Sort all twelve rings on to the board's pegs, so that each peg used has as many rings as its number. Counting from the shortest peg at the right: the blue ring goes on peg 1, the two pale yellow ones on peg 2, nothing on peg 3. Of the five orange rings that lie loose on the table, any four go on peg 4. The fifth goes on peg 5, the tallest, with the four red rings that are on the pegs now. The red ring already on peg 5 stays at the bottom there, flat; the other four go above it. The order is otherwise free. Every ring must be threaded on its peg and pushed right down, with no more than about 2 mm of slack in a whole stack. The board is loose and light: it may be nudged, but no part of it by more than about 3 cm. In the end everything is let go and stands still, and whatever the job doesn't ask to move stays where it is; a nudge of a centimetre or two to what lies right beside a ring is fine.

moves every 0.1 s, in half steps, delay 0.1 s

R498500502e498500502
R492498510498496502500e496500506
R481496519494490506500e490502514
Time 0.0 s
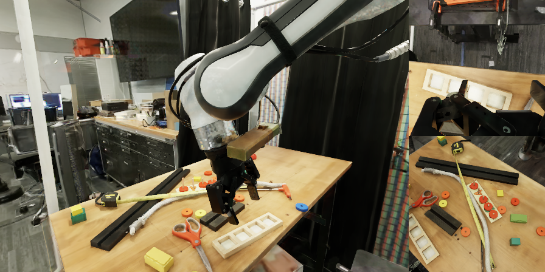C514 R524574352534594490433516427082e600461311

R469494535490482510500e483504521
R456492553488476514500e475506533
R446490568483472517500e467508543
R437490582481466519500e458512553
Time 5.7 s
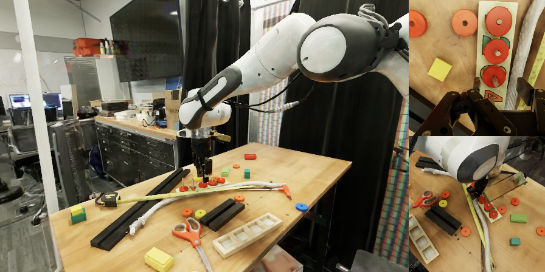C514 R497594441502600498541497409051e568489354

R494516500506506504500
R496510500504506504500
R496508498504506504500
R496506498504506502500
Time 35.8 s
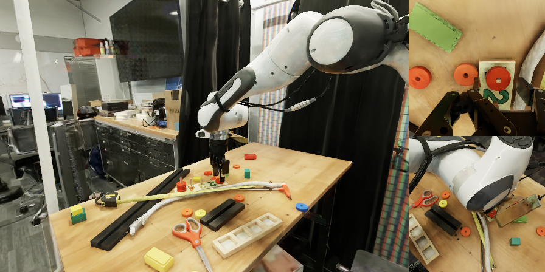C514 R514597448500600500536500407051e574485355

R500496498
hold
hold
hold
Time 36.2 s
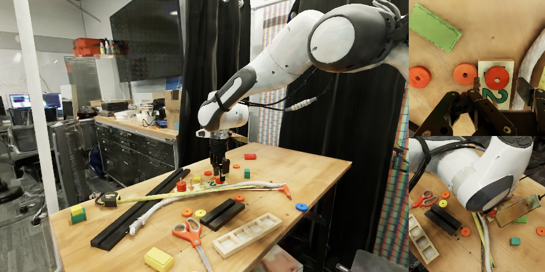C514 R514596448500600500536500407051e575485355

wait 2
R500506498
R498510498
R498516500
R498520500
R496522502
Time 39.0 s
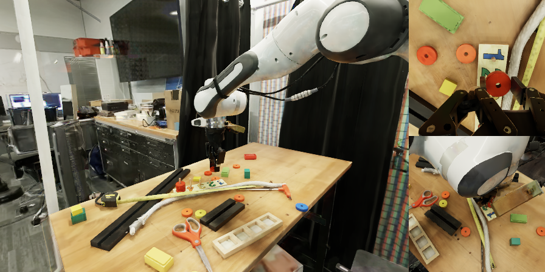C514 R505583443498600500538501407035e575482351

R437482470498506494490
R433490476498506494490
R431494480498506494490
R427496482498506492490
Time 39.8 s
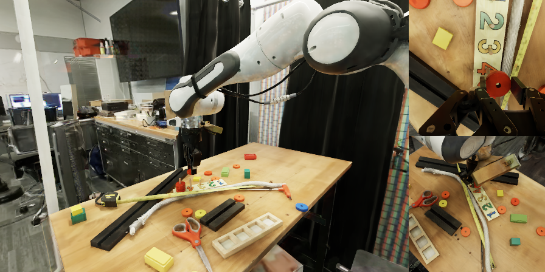C514 R486583435497600499538500407035e567487350

R468494495500506494490
R476494497500504492490
R484496499500504492490
R488498502500506492490
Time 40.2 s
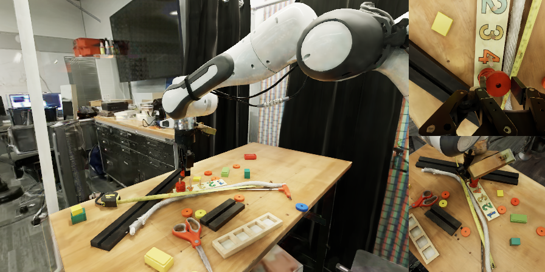C514 R480583433497600499538500407035e565489351

R490500502500506492490
R490500500500506492490
R490500500500504494490
R490500498500504494490
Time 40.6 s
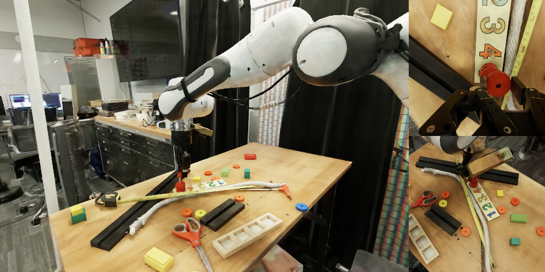C514 R478584433498600499538500407035e563491351

R496498500502504494490
R500494502502506494490
R504492504502506494490
R506492506502506494490
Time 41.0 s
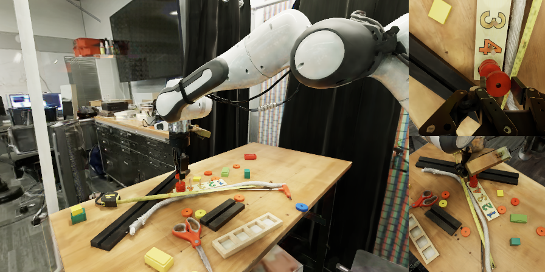C514 R476585432498600499538500407035e562491351

R506492508502504494490
R508492506502504494490
R506494504500504494490
R504496502
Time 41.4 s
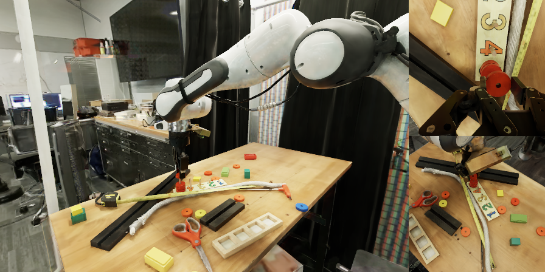C514 R477584433499600500536500407035e562492351

hold
hold
hold
R498504500
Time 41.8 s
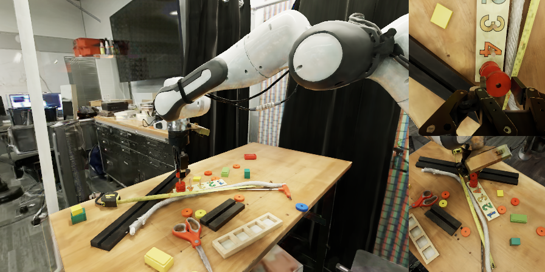C514 R477584433501600500536500407035e562492352

R496506500
R496508500
R494510502
R494510502
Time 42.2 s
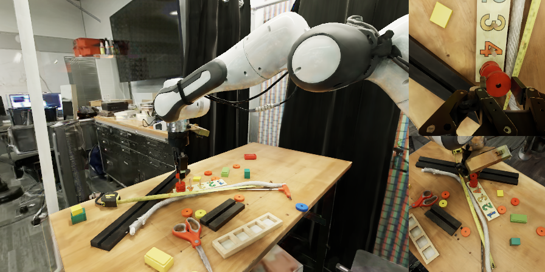C514 R476585433501600500536499407035e561493352

R494508502
R496506502
R496502502
hold
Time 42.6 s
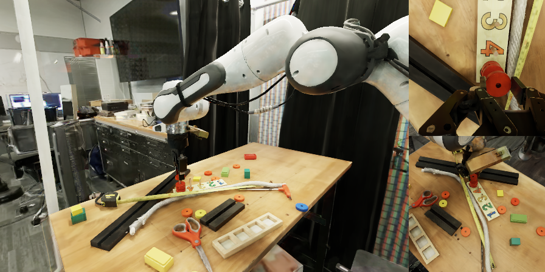C514 R476586433501600499536499407035e561494353

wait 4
R500502500
hold
R498504500
R498506502
R498508502
R498510502
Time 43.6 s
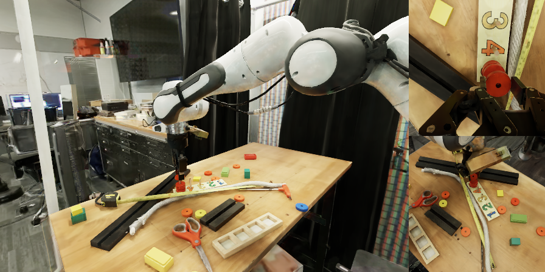C514 R476587433501600499536499407035e561494353

R498510502
R496510504
R496516502
R496520502
R498520502
R500526502
R504530502
R504530500
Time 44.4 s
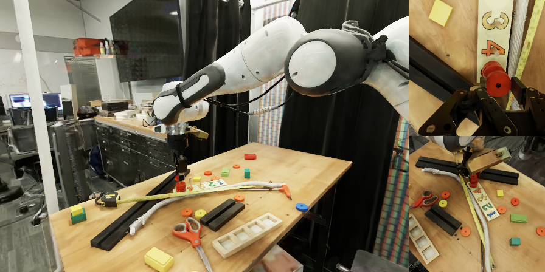C514 R476589433501600499535498407035e560495353

R506528500
R508522498
R508516498
R506510498
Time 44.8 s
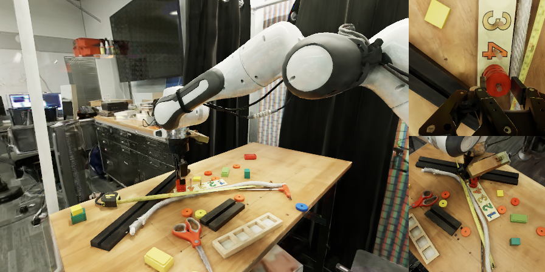C514 R476592433502600499535498406035e560496354

R506506498
R506506498
R506506498
R506506498
R506506496
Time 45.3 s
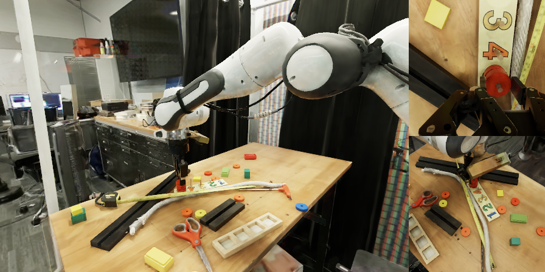C514 R476592433501600499535499406035e560496353

R506504496
R506504496
R506504496
R506504496
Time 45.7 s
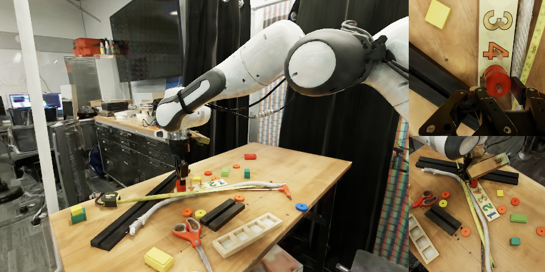C514 R476592433500600500535500406035e561495353

R506504496
R506504496
R506504496
R506502496498498498516
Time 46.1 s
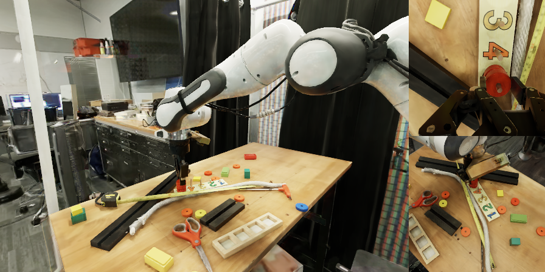C514 R476592433500600501535501406035e561494353

R506502496498498498516
R506500496498498498516
R502494500498498498509
R496470502
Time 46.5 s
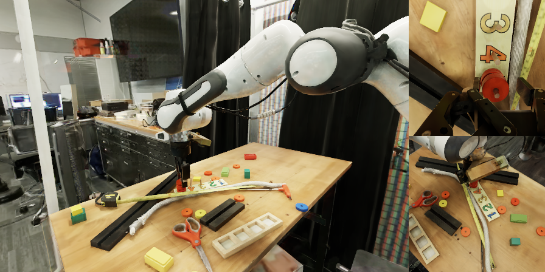C514 R478594433501600499535499406051e561494353

R492454504
R502440512500500502505
R511430520500502502505
R533436539498504502500
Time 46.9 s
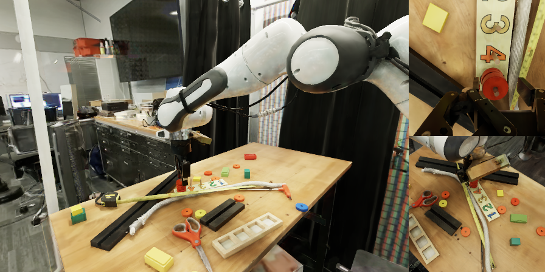C514 R479590434500600500535500406056e562493353

R550448554498506502500
R552462556498506502500
R556474558496508502500
R554480556496508502500
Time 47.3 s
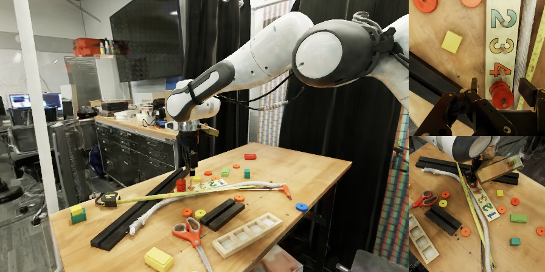C514 R487586443499600501531501405056e566491355

R556480558496508502500
R537480541496506502500
R537480543496506504500
R538480549496506504500
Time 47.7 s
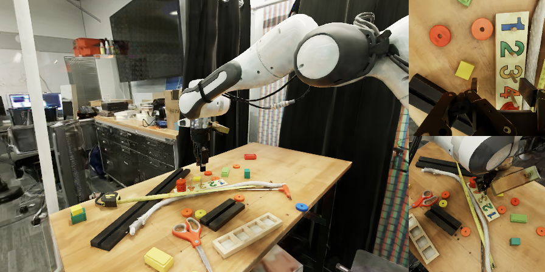C514 R497586451498600500527501404056e569491358

R546480560498506504500
R532480549498504504500
R534482553498506504500
R534482557498506504500
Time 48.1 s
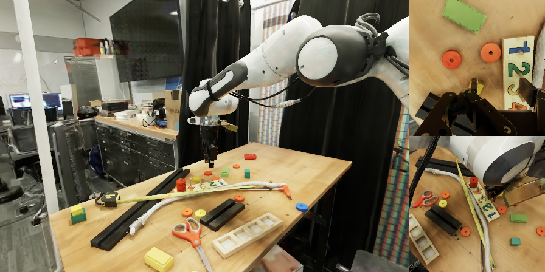C514 R507585459497600500523501403056e573491361

R542484565498506504500
R528486555496504504500
R530488559496504504500
R532488563496506504500
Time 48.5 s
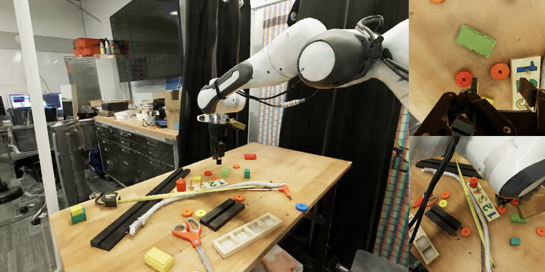C514 R515585465496600500520501402056e575492364

R538488571498506504500
R526488559
R528488561498504504500
R532488563498506504500
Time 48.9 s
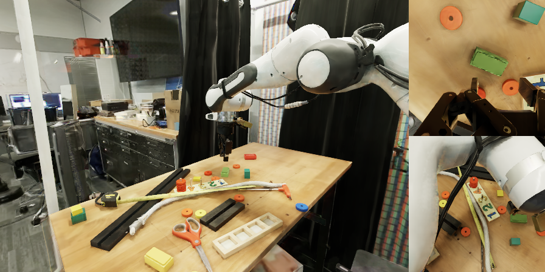C514 R524585474494600500516501401056e578496368

R538488571498506504500
R526488559
R528496563498504504500
R530500565498504504500
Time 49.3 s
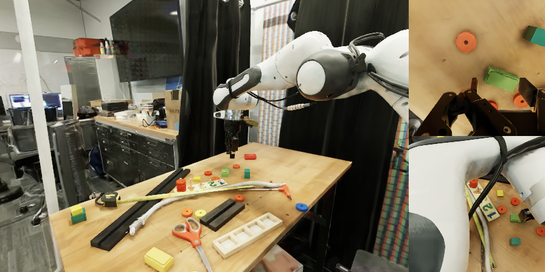C514 R531585481493600499513500401056e580500372

R530502565498504504500
R526518561
R516530551500502502500
R507534542
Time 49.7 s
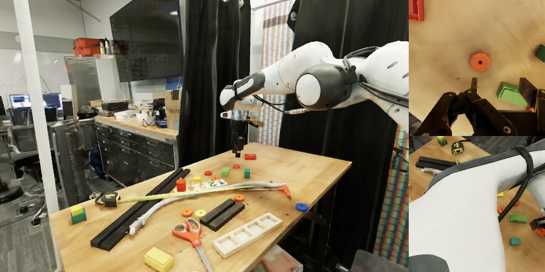C514 R539588489492600499509500400056e583506377

R493524530
R485520524
R481514519
R479512515
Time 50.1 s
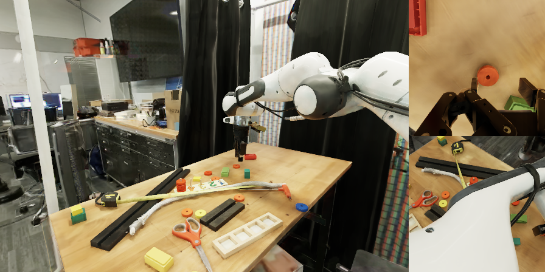C514 R541595491493600498509498400056e583510379

R481510517
R481510517
R481510519
R481510519
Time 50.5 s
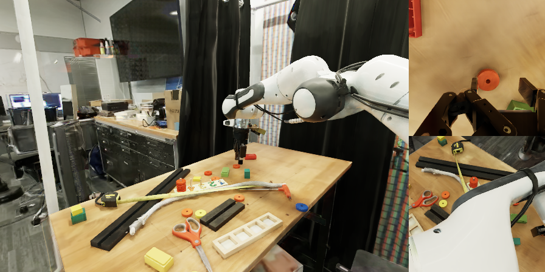C514 R541597491493600497509498400056e583512380

R481510517
R481502517
R481498517
R481492517
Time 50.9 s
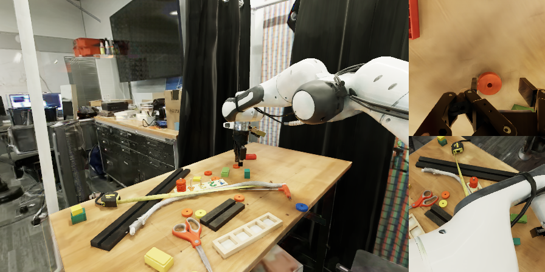C514 R541600491493600497509498400056e583513380

R481490517
R481490517
R481490517
R483490515
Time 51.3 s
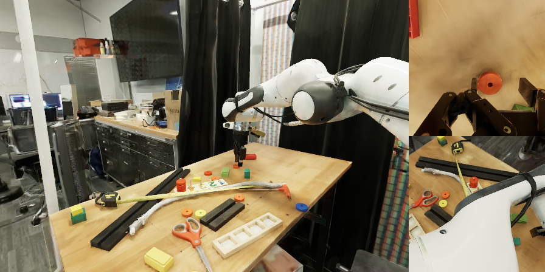C514 R540599491492600498509498400056e583514380

R488492514
R492492508
R494494504
R498496498
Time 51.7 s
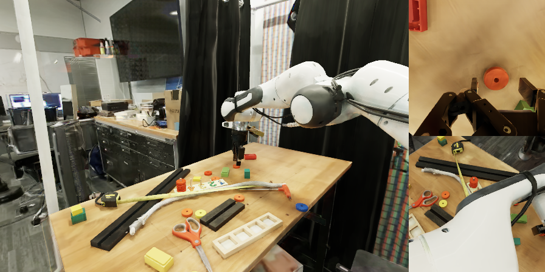C514 R538599493492600500510501400056e582515381

R502496496
R504498494
R504498494
R502498494
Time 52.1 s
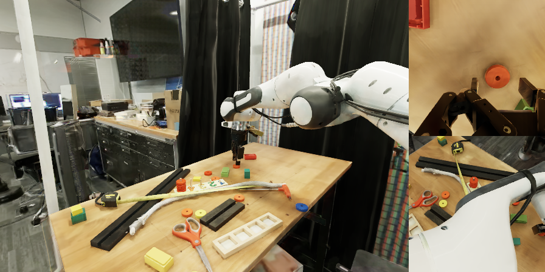C514 R538599493492600500510500401056e582516381

R502498496
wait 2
R498508500
R496518502
R496524502
